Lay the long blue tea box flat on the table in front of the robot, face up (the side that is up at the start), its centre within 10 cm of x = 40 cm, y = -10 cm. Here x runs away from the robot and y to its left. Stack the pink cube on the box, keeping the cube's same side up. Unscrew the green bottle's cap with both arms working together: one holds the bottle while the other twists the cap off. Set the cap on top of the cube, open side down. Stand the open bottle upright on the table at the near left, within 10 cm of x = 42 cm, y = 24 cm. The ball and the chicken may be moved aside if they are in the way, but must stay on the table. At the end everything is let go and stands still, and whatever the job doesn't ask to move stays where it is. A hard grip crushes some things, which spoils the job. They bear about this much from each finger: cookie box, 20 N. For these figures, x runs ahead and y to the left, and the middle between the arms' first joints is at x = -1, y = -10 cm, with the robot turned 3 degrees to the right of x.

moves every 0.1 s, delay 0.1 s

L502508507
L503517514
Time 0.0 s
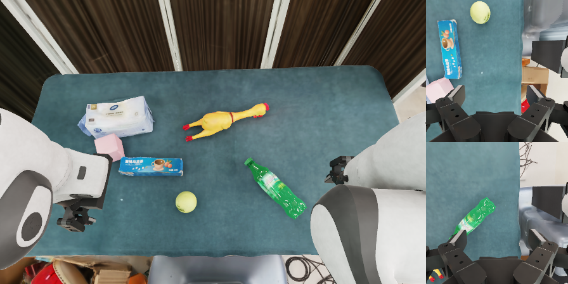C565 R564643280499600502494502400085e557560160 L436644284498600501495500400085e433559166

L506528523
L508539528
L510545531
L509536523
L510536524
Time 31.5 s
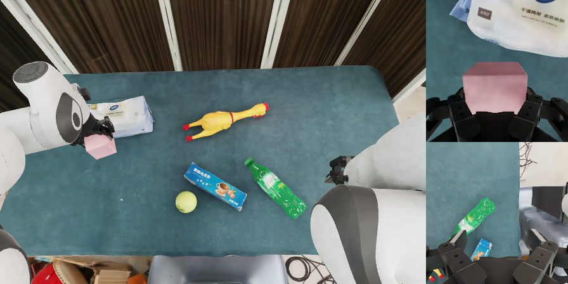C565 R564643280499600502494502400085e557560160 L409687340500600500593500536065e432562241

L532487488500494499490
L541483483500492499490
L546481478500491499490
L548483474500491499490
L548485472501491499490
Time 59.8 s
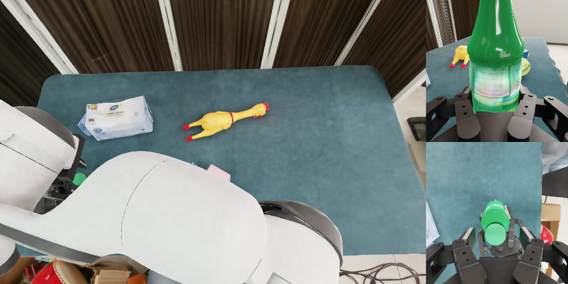C565 R415657299502600499495500400062e518579242 L418691301593524527528499404054e365588202

R499504502
R499503502
R500503502
R501501501
hold
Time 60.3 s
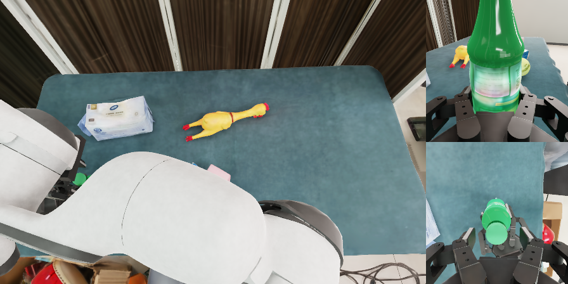C565 R414658300501600500494500400062e518579242 L418691301593524527528499404054e365588202

R502498500
R502497499
R501497499
R501498498
hold
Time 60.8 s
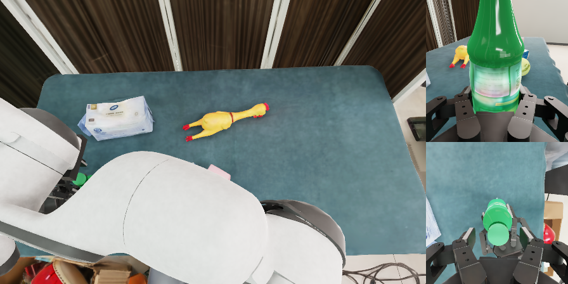C565 R415658300500600501494501400062e519579242 L418691301593524527528499404054e365588202

hold
hold
hold
hold
R499500500499500501460
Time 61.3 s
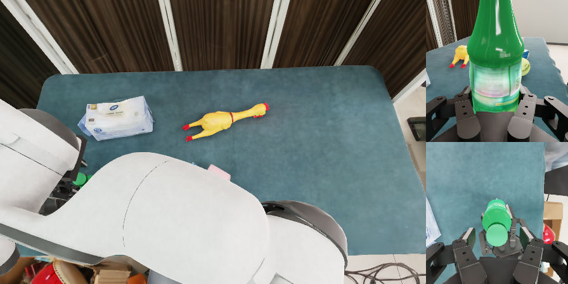C565 R415658300501600501494501400062e519578242 L418691301593524527528500404054e365588202

R499500500499500501460
R499500500499500501460
R499500499499500500460
R499500499499500500460
R499500499499500500469
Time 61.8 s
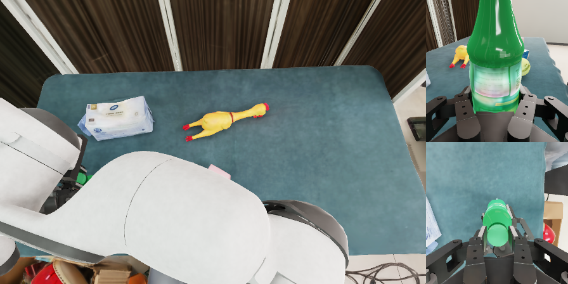C565 R415658300500600501494501400030e519578242 L418691301593524527528499404054e365588202

R499500499499500500471
R499501499499500500471
R499500499499476500471
R499500499499453500490
R499500499499434500490
R499500499499425500490
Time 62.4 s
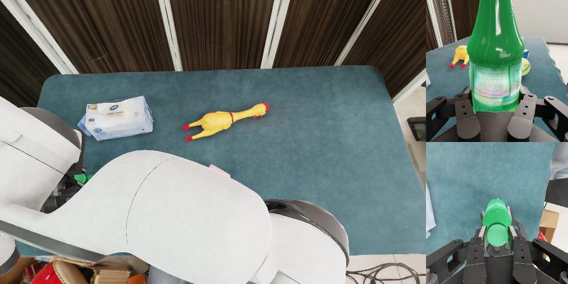C565 R415658300500600500519500402029e520578242 L418691301593524527528500404054e365588202

R499500499500421499490
R499500498500419499490
R499500497500418499490
R500500497500418498490
R500500496500418498490
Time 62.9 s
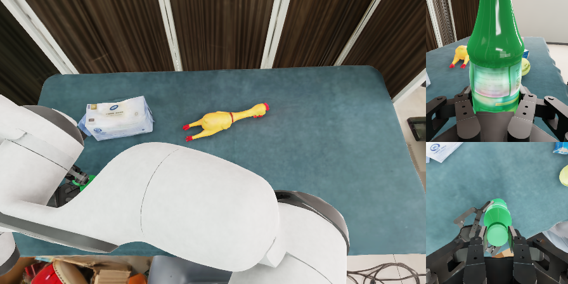C565 R415657301498600501592502462029e522580245 L418691301593524527527500404054e365588202

R501502496499418497490
R502504496499418497490
R502504496499418497490
R503502497498442497490 L500502499
R503499497498466497490 L500502499
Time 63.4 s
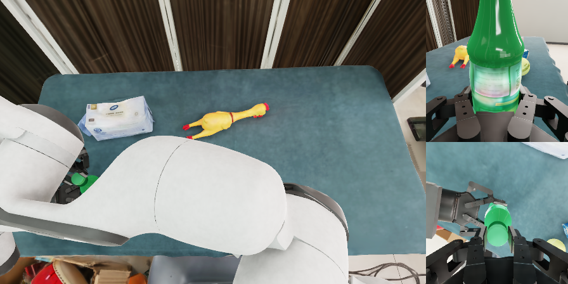C565 R414656301497600502582501557029e524581248 L418691301593524526527500404054e365588202

R504496497498483496490 L500503499
R504495498498491496490 L500504499
R502496499499495497490 L500504499
R501498502500496498490 L500504499
R501500504500497498490 L500504499
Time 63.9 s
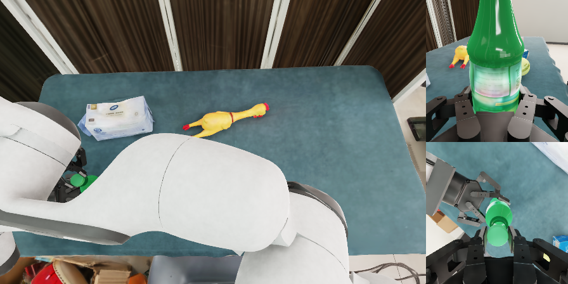C565 R415654299498600500569501572029e524581248 L418691301593524526527500404054e365588202

R502500504500497498490 L500504499
R502501504500498498490 L500504499
R502501504 L500504499
R501501504 L500504499
R499501504 L500504499
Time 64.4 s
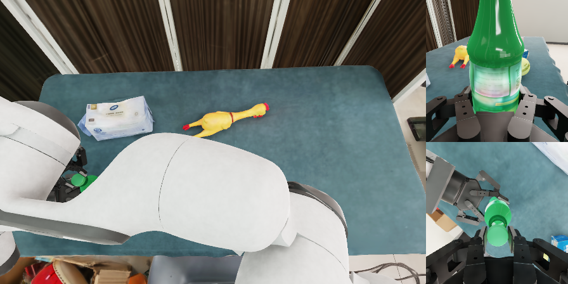C565 R415654299500600500568500573029e524581248 L418691301593524526527500404054e365588202

R497501502 L500504499
R497501500 L500504499
R497501499 L500504499
L500504499
L500504499
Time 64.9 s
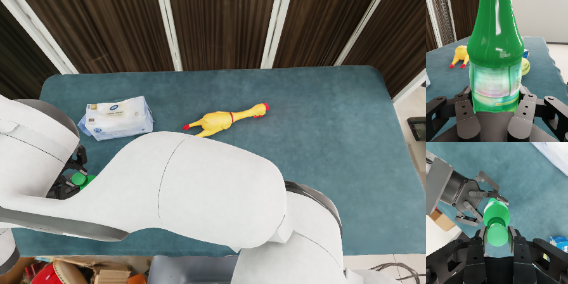C565 R415655300500600500567500574029e523582249 L418691301593524526527500404054e365588202

L500504499
L500504499
L500504499
L500504499
R503489500 L500504499499500500531
R506479500 L500503499499500500531
R520481502 L499503499499500500531
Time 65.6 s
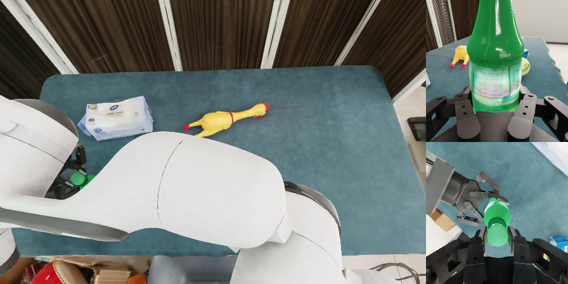C565 R415654300500600500568500574029e524582249 L417691301593525527528500404058e365588202

R535486502 L501499497499501498522
R547493502 L501496496500501497513
R555502499 L499495496
R557508497 L497494496
R558512495 L495493496
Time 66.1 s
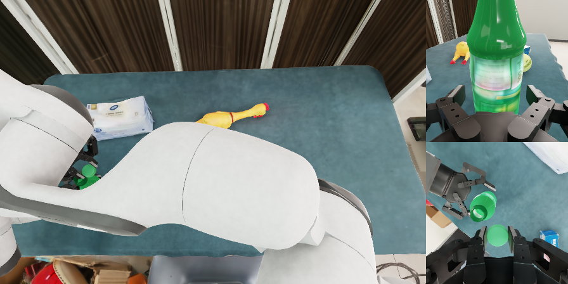C565 R425650304501600500567500574029e531577248 L417693301592527527528500404085e365589203

R546511493 L496492496
R547512492 L491490495
R548513492 L487488493500501497500
R553514493 L483487491500501497500
R546512494 L485487491500501497500
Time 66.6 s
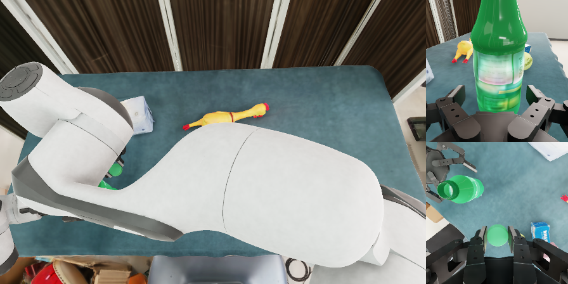C565 R440653305501600499567500574029e541569244 L414693302592527528529501404085e365589202

R548512496 L478484488499502497500
R549513495 L472482485499502497500
R554515495 L465479483499502497500
R546513495 L470481484498501497500
R549514496 L471476484498501497500e506491485
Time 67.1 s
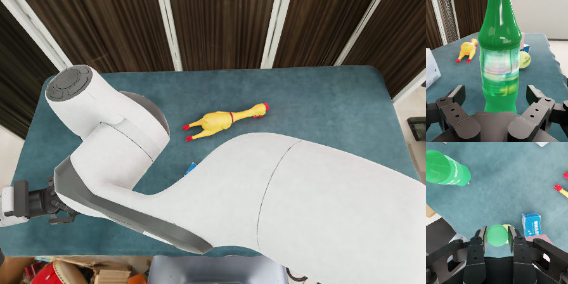C565 R455656306500600499566501575029e547563237 L406691300592526528529502404085e365589200

R550514496 L473471484497502498500e508488485
R554515497 L472465484497502498500
R547513497 L478467487497502498500
R548516498502502500490 L483469488497502498500
R550518498502502500490 L489471489497503499500
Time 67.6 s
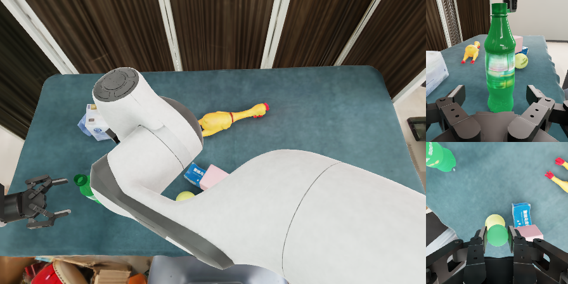C565 R469659307500600498566501575029e551559229 L395685297592525529530503405085e366588195

R554520498502503500490 L491471489497503498500
R547518498502503500490 L494475490497503498500
R547521500502504500490 L497479490497502498500
R547524501502504500490 L499483491497502499500
R551528502502504500490 L501484491497502498500
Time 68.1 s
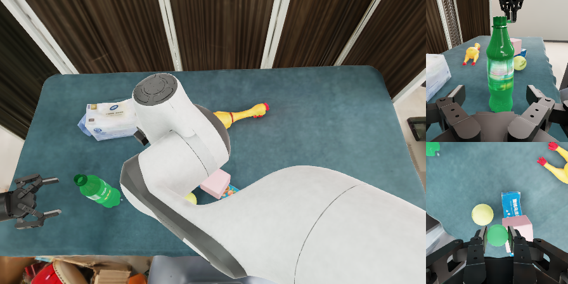C565 R482664308501600498565501576029e551556223 L392681296592525529529503404085e367586194

R544524501502504501490 L502485491497502498500
R540527501502503501490 L502485491497502498500
R535527501502503501490 L501488492497501499500
R533528500502503501490 L500492494
R527523500502503500490 L501496496
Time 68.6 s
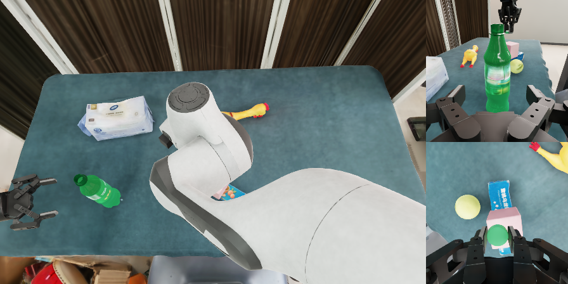C565 R493672309500600498565501576029e553556222 L392678294593524527528500404085e369584194

R523523500502503500490 L502499498
R518523499502503500490 L503501500
R515523499502503501490 L503501501
R513520499502504501490 L502501502
R512519499502504501490 L500501502
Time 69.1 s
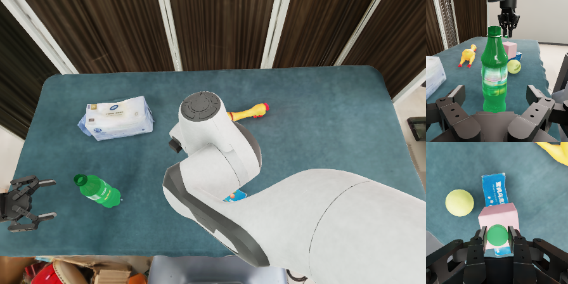C565 R497678309501600498565501576029e554556223 L392677293593525526527499404085e370583193

R512518499502504501490 L499500503
R511518499501504500490 L499500503
R511519498501505500490 L499500503
R510519498501505500490 L499500503
R509517498501505501490 L499500503
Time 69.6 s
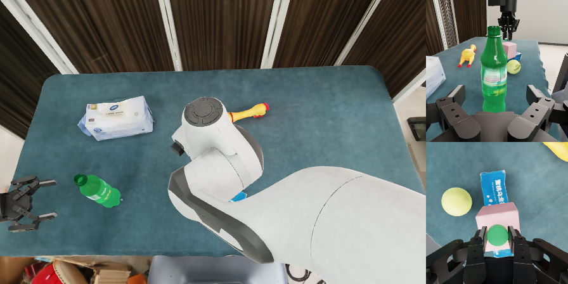C565 R498681309501600499564501577029e555557225 L392677293593525526527499404085e370583193

R509514499502505501490 L499500503
R509511499502505501490 L499500502
R509509499502505500490
R509509499502505500490
R509509499502505500490
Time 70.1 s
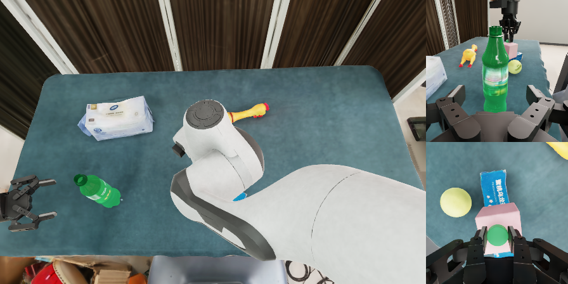C565 R498683309500600499565501576029e555557227 L392677294593525526528499404085e370583193

R509507499501504500490
R507505499
R504501500
hold
hold
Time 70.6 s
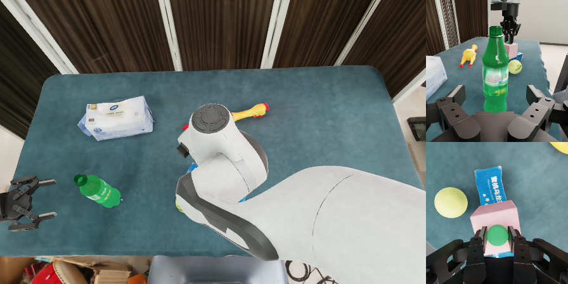C565 R500685309500600500568501574029e555557227 L392677294593525527528499404085e370583193

hold
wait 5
R501500499500500500533
R501500499500500500533
R500500499500500500533
R499499500500499500525
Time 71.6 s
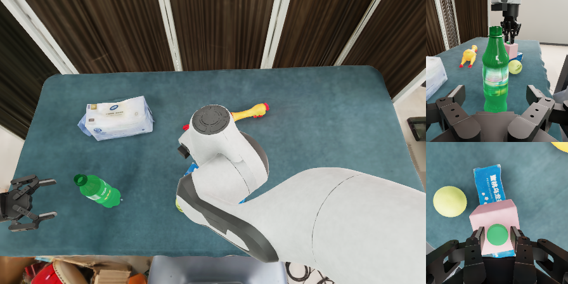C565 R501685308500600500568500574041e555557226 L392677294593525527528499404085e369583193

R498496501500499500516
R498494501500499501507
R498487500
R498480499
R498469497
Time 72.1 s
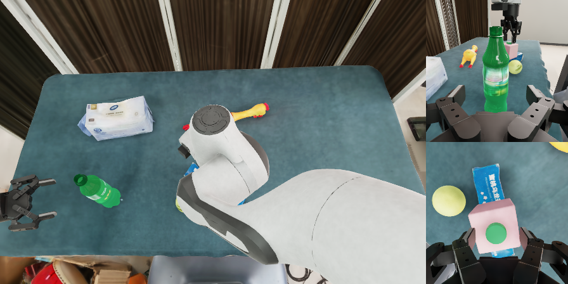C565 R501684309500600501568499573062e554556224 L392677294593525527528499404085e369583193

R500459495
R501459494
R502461494
R500473494
R499484494
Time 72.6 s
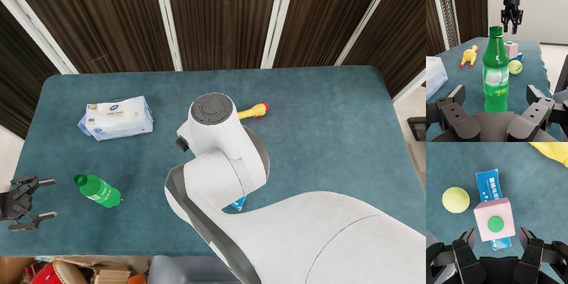C565 R502673309500600502568498573062e550554215 L392677294593525527528499404085e369583193

R498493495497499501500
R497497495496499501500
R497499495496499502500
R497499495496499502500
R497499497497499502500
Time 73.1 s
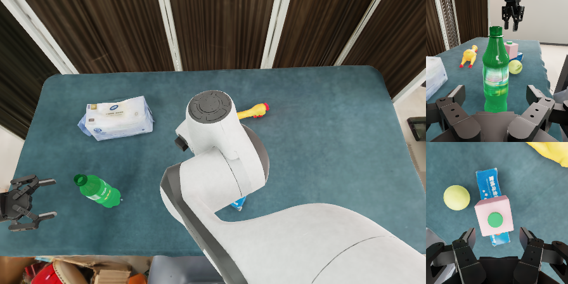C565 R502670308501600502568498573062e548553211 L392677294593525527528499404085e369583193

R497498499
R497498500
R498498501
hold
hold
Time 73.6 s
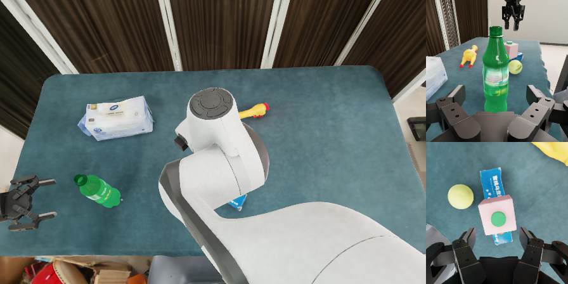C565 R501670307500600500567500574062e548553211 L392677294593525527528499404085e369583193

hold
hold
hold
hold
hold
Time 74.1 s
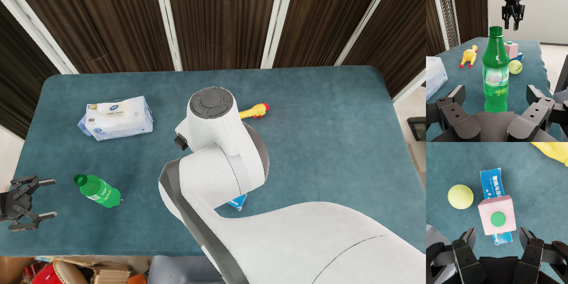C565 R501670307500600500567500574062e548553211 L392677294593525527528499404085e369583193

hold
hold
hold
hold
hold
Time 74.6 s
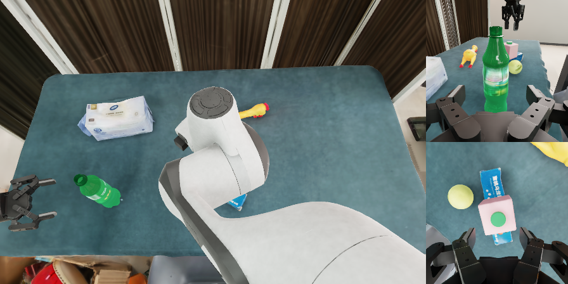C565 R501670307500600500567500574062e548553211 L392677294593525527528499404085e369583193

hold
hold
hold
hold
hold
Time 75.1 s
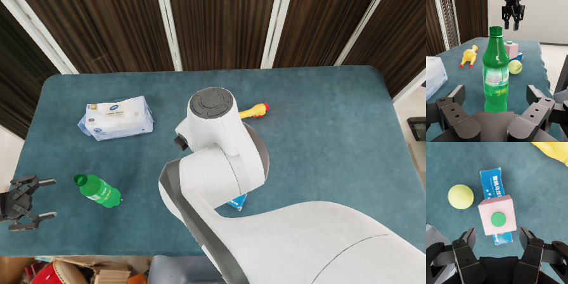C565 R501670307500600500567500574062e548553211 L392677294593525527528499404085e369583193

done
